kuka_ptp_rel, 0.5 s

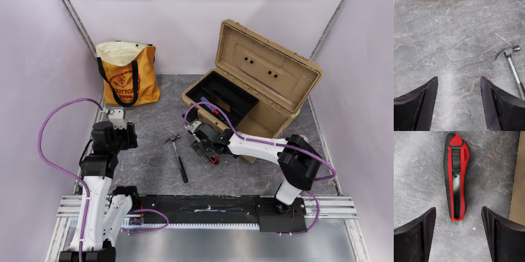R joints 55 97 62 -27 10 6, 227 -11 66, 40 30 -87, 72 -69 9, 65. L joints 1 37 44 -41 0 1, 228 310 210, 83 2 -55, 2 -100 0, 56. Camera -166 9 954, 49 3 -87, 1 -100 -3

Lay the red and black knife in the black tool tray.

R: PTP_REL {A1 -0.40, A2 2.73, A3 -3.34, A4 6.20, A5 -0.19, A6 -0.43}
R: GRIP(65.6)
L: PTP_REL {A1 -0.14, A2 0.15, A3 0.04, A4 0.05, A5 -0.21, A6 -0.15}
L: GRIP(56.4)
